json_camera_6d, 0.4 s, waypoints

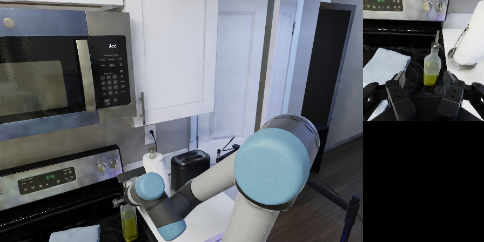R -199 292 914, -40 40 83, 84 -20 50, 65. Camera 889, 0 -94 -34
{"arm": {"position": [-0.199, 0.292, 0.914], "rotation": [-0.369, -0.895, 0.252, 0.839, -0.205, 0.504], "gripper": 0.065}}

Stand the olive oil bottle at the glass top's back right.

{"arm": {"position": [-0.195, 0.307, 0.969], "rotation": [-0.255, -0.961, 0.108, 0.859, -0.174, 0.482], "gripper": 0.065}}
